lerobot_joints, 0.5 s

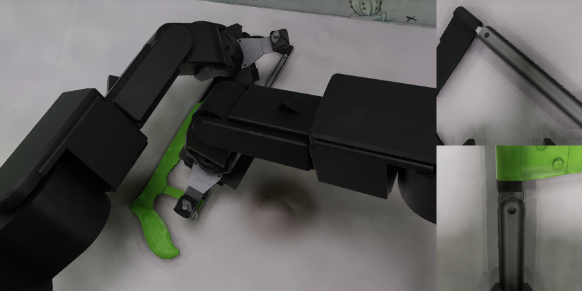R joints -75 7 107 -72 -13 67 20, 415 -13 26, -1 -1 -100, 50 87 -1, 10. L joints 60 4 -57 27 20 -45 -32, 596 -70 39, 24 -46 -85, -96 -21 -16, 35. Camera 242 -21 781, 27 1 -96, 0 -100 -1
{"right_j1.pos": -74.7, "right_j2.pos": 6.8, "right_j3.pos": 107.4, "right_j4.pos": -71.6, "right_j5.pos": -12.8, "right_j6.pos": 66.6, "right_j7.pos": 20.0, "right_grip.pos": 10, "left_j1.pos": 60.0, "left_j2.pos": 3.8, "left_j3.pos": -57.0, "left_j4.pos": 27.4, "left_j5.pos": 19.6, "left_j6.pos": -45.3, "left_j7.pos": -32.0, "left_grip.pos": 35}

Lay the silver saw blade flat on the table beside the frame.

{"right_j1.pos": -75.5, "right_j2.pos": 7.2, "right_j3.pos": 106.8, "right_j4.pos": -72.7, "right_j5.pos": -12.8, "right_j6.pos": 66.6, "right_j7.pos": 19.7, "right_grip.pos": 0, "left_j1.pos": 60.0, "left_j2.pos": 3.8, "left_j3.pos": -57.0, "left_j4.pos": 27.4, "left_j5.pos": 19.6, "left_j6.pos": -45.3, "left_j7.pos": -32.0, "left_grip.pos": 36}
